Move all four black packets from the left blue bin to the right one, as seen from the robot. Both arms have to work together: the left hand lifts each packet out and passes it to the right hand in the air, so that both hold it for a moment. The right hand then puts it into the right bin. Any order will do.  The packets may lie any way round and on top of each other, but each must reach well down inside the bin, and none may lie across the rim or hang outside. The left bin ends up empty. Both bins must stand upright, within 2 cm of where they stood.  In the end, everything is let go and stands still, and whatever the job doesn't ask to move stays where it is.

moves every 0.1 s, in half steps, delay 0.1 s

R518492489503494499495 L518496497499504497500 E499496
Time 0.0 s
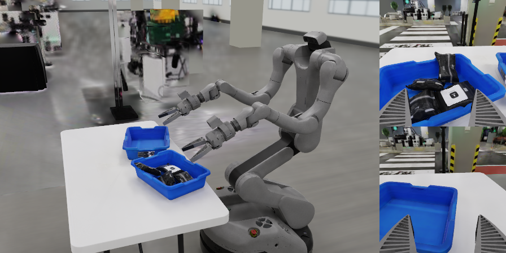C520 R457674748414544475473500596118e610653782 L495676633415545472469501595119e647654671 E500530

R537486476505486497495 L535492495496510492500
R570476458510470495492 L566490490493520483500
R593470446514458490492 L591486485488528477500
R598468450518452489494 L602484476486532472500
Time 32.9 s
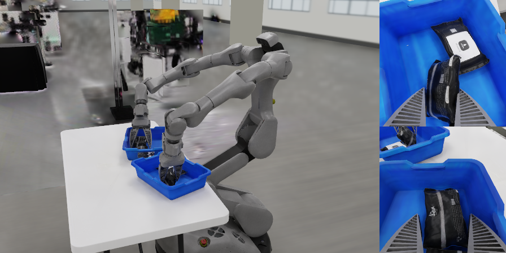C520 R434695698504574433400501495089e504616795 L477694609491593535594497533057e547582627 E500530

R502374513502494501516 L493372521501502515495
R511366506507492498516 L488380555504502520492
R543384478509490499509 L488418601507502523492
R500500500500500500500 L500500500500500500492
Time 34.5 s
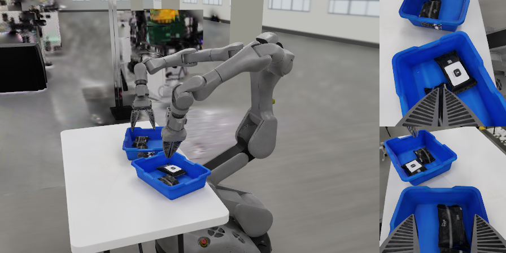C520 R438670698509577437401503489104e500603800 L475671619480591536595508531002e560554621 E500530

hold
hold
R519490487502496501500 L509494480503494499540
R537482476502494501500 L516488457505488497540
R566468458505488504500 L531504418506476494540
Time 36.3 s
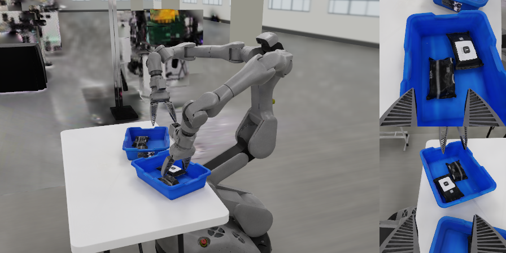C520 R468656680518582446405501468104e497594794 L482682600475589538583500555095e561566615 E500530

L493562527
L496544520
L493534515
L492534512
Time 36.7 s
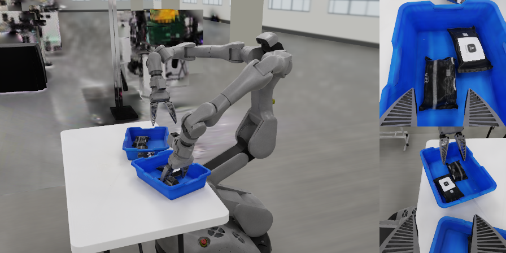C520 R468656680519582447405501468104e497594794 L480694605474589538582499557095e559572615 E500530

L492532512500500500495
L492532512500500500495
L496518507500500500492
L499508502500500500492
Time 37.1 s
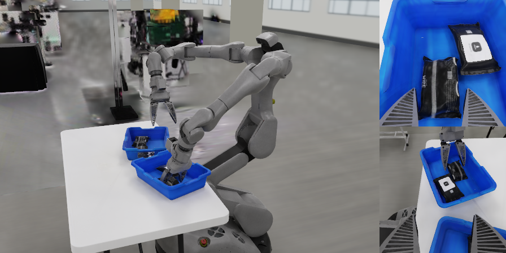C520 R468656680518582447405501468104e497594794 L478699607474589538582499557090e557575617 E500530

L498500499500500500492
L498500499500500500492
L499500502500500500492
L500500500500500500492
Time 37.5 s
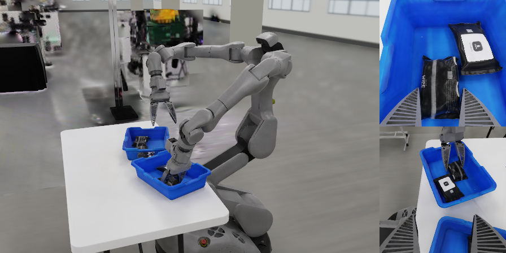C520 R468656680518582447405501468104e497594794 L478700607474589538582499557075e556576617 E500530

L500500500500500500492
L500500500500500500492
L500500500500500500495
L500500500500500500495
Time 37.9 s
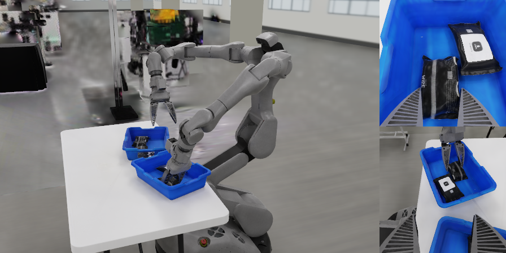C520 R468656680518582447405501468104e497594794 L478700607474589538582499557070e556576617 E500530

L501476498500500500506
L501450496
R501502498 L505408491500502500500
L506376489500504500500
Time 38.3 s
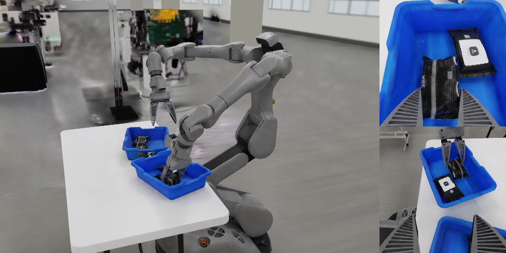C520 R468656680519582447405501468104e497594794 L479693608475589539582498557070e558571617 E500530

L497372522501510503500
R500504500 L492384558502516501500
R501504498 L488432601504520499500
R501504498 L486474628504520501500e506470508
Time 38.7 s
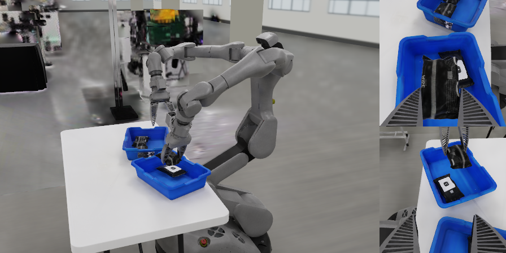C520 R468656680518582446405501468104e497594794 L479671616478588543587497550070e562557617 E500530

R503506499 L488494641504520499500e499482508
R503506499e499490502 L493500639503520497500
R503504499e499488502 L493504637503518497500
R497490495 L490500640503516499500
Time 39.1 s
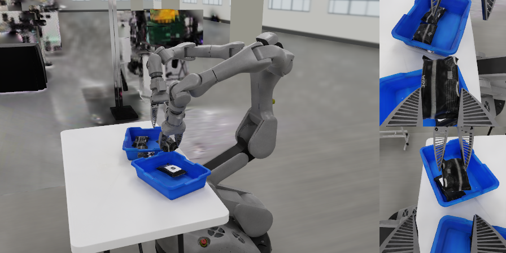C520 R469658680519583447405501469104e497593794 L475668644485586548593496537070e561553620 E500530

R499494496499500502500 L494502608501510498500
R501496496 L498502577e491500510
R503496497 L498502537e499504497
L507510504
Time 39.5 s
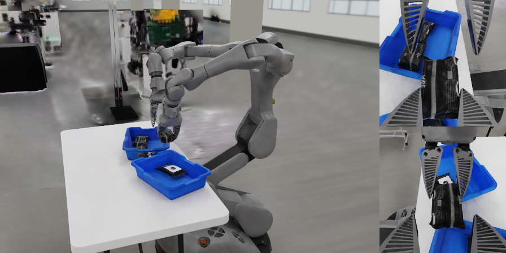C520 R468657679518583447405500469104e497592794 L473667664488586550595496531070e557551624 E500530

L504506495
L503504497
L503504497
L501504496
hold
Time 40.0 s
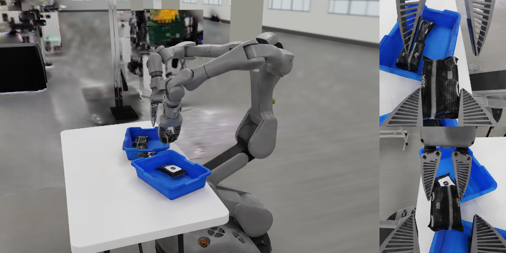C520 R468657679518583447405500469104e497593794 L473668665488586550595495531070e557551624 E500530

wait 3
R503520490499500502495
R504540482499502504495
R511562472499502504495
R516572465
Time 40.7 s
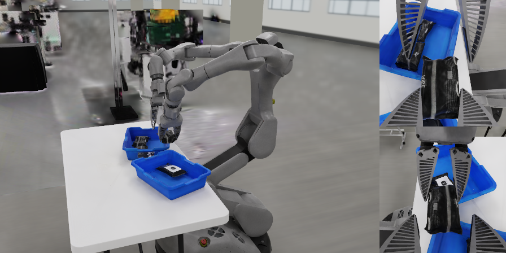C520 R468661676515583446405497470099e497595793 L473668665488586550595495531070e557551624 E500530

R516558471500500500495
R509538480500500500495
R503518490500500500492
R501508496500500500492
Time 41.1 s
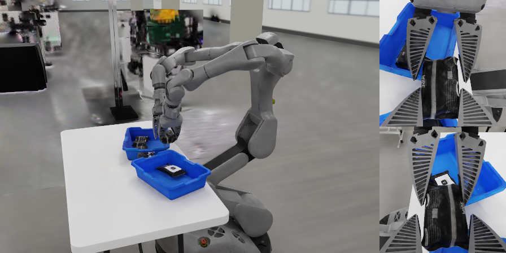C520 R470671671515583446405497470091e497600790 L473668665488586550595495531070e557551624 E500530

R498504499499500502492
R498502499499500502492
R497502501500500500492
R499502502500500500492
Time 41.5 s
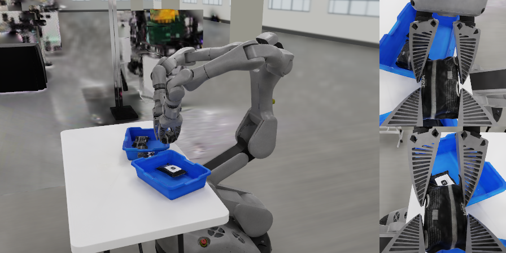C520 R470671671514583446405497470080e497600790 L473668665488586550595495531070e557551624 E500530

R499502502500500500495
R497502501500500500495
R497500501500500500506
hold
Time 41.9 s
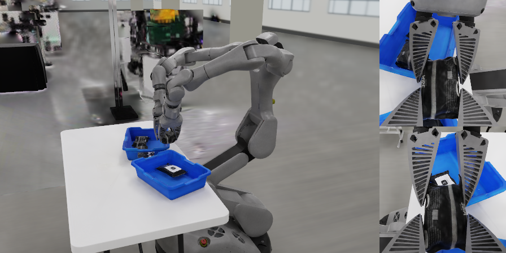C520 R470671671514583446405497470080e497600790 L473669665488586550595495531070e557551624 E500530

hold
L500498500502500501522
L500496500502500501522
L500496500500500500512
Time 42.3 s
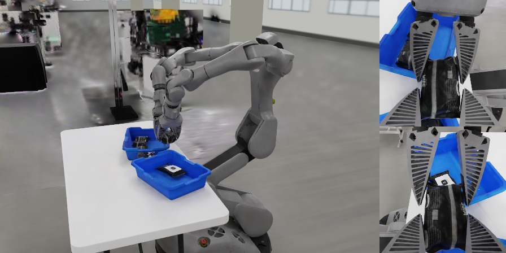C520 R470671671514583446405497470080e497600790 L473668664488586550595495532083e557551624 E500530

hold
R493500521 L504486493
R484500541 L505474485
R471500577502504501500 L510468457500498500528
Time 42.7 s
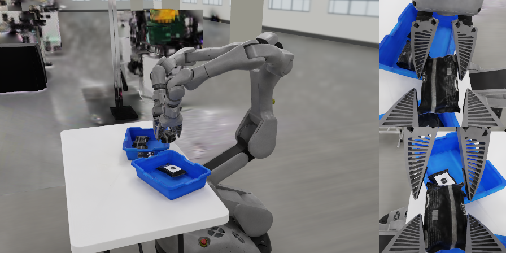C520 R469672674514583446405497470080e498600793 L474667664488586550595495531089e558551623 E500530

R462500603501506503500 L514470431498496499528
R453498617501510504500 L515494415496482499513
R452498621503512505500 L517518409494470498500
R452498623503514505500 L522534406491464495500
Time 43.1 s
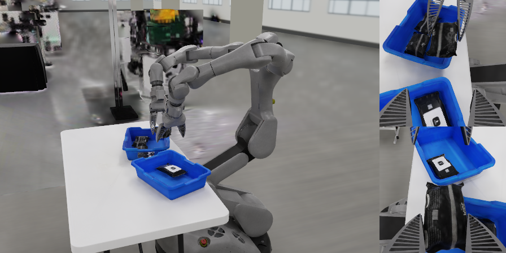C520 R462672694510584446403496475080e502599807 L477665650485587547592494539116e564549619 E500530

R452496621503516505500e542504577 L519538409491462495500
R455496620503514505500e543506567 L518536420493466496500e542516467
R463506620503512503500 L520532426493470496500e537520470
R471502589501508503500 L521532442495478496500
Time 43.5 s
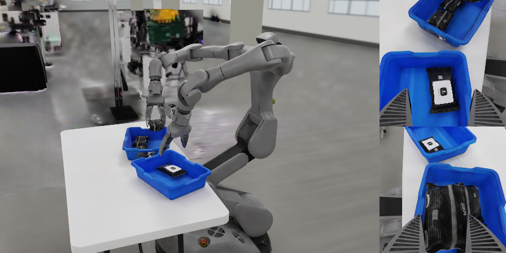C520 R452672719502585448401493484080e509599821 L480672632477590537579495561116e571550614 E500530

R478498562499506502500 L515522461497488497500
R488500530 L506510481
R497502510 L502506492
R502500501 L503504497
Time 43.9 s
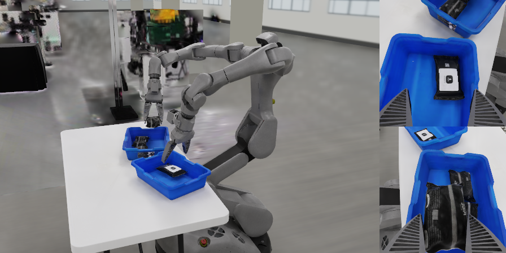C520 R448672730499585448401492488079e514598827 L482675625476591533574495567116e574552612 E500530

L503502497
L503502497
hold
hold
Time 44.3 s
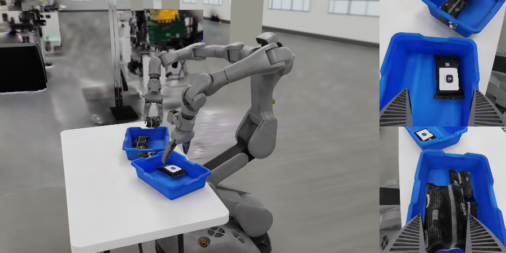C520 R448672730499585448401492488079e514599827 L482675625476591533574495567116e574552612 E500530

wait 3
R501518498500494500500 L495524509500496500500
R503536497497488501500 L490548518501494498500
R504564495493484502500 L488570530501496496500
R505584497491480501500 L484580529499496497500
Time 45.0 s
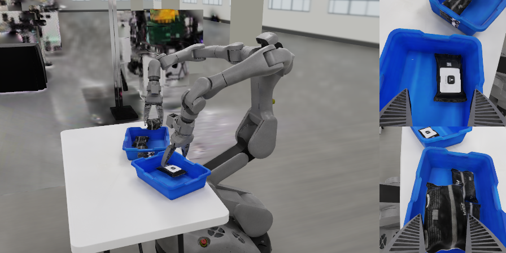C520 R448677729501584446402490482079e514600827 L481682626475592532572495570116e571555612 E500530

R504576499496488501500 L488564525
R505558497 L491544522
R501540496 L488532517
R501534498 L489530515e487528500
